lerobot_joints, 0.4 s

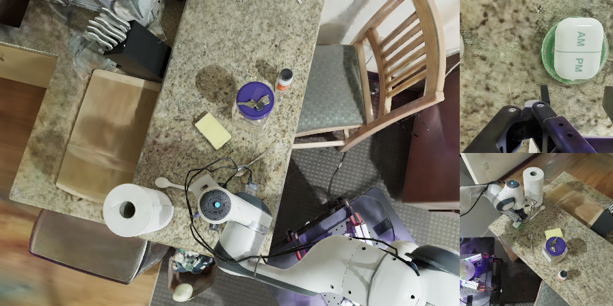R joints 27 -1 7 -126 1 126 -15, 439 300 62, 1 1 -100, -74 67 0, 52. Camera 407 273 1166, 14 -8 -99, -53 -85 0
{"j1.pos": 27.5, "j2.pos": -1.2, "j3.pos": 6.7, "j4.pos": -125.7, "j5.pos": 1.0, "j6.pos": 125.7, "j7.pos": -15.5, "grip.pos": 60}

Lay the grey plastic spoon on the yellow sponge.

{"j1.pos": 27.6, "j2.pos": 8.7, "j3.pos": 6.8, "j4.pos": -113.2, "j5.pos": -0.3, "j6.pos": 122.4, "j7.pos": -13.0, "grip.pos": 44}
